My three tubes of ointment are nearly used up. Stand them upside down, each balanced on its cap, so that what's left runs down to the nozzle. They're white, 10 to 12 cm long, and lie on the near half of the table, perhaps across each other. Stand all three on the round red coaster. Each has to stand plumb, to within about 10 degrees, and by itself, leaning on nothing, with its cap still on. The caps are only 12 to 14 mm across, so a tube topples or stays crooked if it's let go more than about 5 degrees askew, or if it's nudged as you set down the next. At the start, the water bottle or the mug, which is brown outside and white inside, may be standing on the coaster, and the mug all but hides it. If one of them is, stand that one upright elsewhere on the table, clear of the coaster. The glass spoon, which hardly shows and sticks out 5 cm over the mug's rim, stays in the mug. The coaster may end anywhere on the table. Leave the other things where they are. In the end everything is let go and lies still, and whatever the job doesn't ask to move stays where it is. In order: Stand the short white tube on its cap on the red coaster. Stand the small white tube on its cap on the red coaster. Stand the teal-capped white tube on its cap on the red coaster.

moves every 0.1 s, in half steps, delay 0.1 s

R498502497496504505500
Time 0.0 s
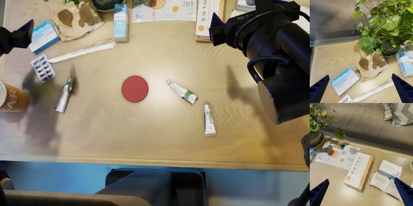C579 R523644320477559578596501527104e553616206 L390646323511559580599502485103e379640217

R494504495494506509500
R489508491490512517500
R486510488485518523500
R483510487483518525500
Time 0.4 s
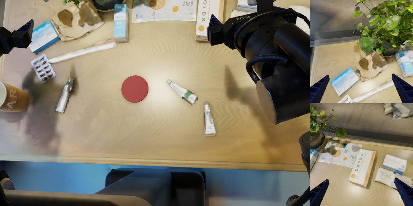C579 R522646319478562575597512520104e552617206 L390646323511559580599502485103e379640217

R482510489483518525500
R483512487482520523500
R485512486482520523500
R482512486482520523500
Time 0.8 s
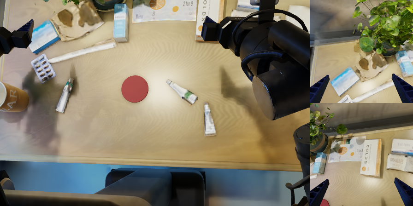C579 R519649316477567570595530502104e550619209 L390646323511559580599502485103e379640217

R482514486482522523500
R483514487484522522500
R485514486484522522500
R485512486483524520500
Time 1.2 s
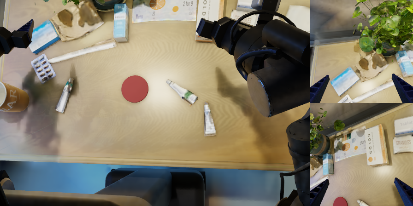C579 R516652312476572565587545482104e547622211 L390646323511559580599502485103e379640217

R485512486483524520500
R481512487483522520500
R482514486483524520500
R483514487483524520500
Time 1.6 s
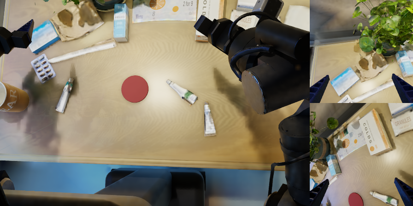C579 R512655309476577559575554460104e544625213 L390646323511559580599502485103e379640217

R484514485481524519500
R485514486481524519500
R483514487481524519500
R485514486480526517500
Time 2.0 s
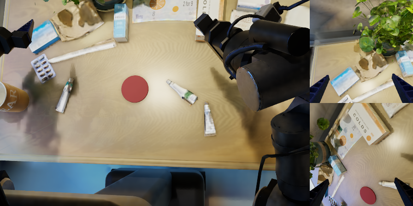C579 R509658306475581552557556440104e541627215 L390646323511559580599502485103e379640217

R485514486482526516500
R482514486482526516500e503498500
R482514486482528516500e510494500
R487514485482526513500
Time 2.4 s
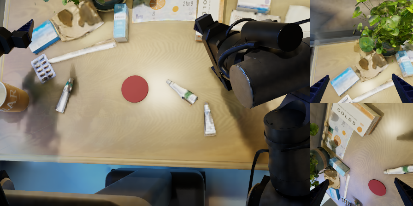C579 R505661302475586545533551421104e538629216 L390646323511559580599502485103e379640217

R485516483482526513500
R482514486482528513500
R482514486481528514500e508494501
R482516486482528513500e516490498
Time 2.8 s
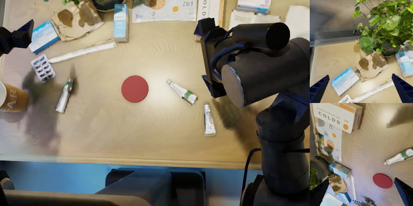C579 R502664299474589538510542410104e537630216 L390646323511559580599502485103e379640217

R488524484483526510500
R481530481482528513495
R480534480482530513495
R480538480483530510484e498502484
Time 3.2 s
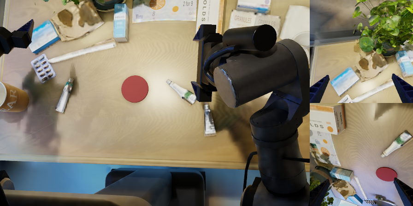C579 R499669296474591533490532406101e536630216 L390646323511559580599502485103e379640217

R482542479483530510486e503500483
R484550477484530509479
R478554476484532512486
R477556475484530512479
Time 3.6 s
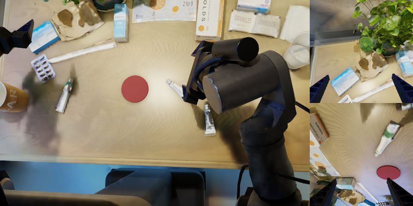C579 R495679292474593528463517409074e533632211 L390646323511559580599502485103e379640217

R480552480486528508485e479510478
R487534485491518504492e492504489
R489526488492514503486
R490528490492516506486
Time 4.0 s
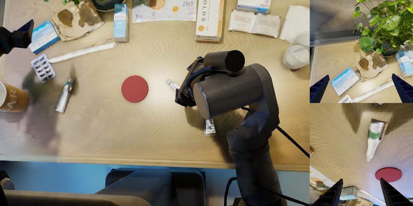C579 R492687289475593525448509415054e529634208 L390646323511559580599502485103e379640217

R489526488492514506492
R493522490492512503500
R492518493495510504500
R496510495498506501500
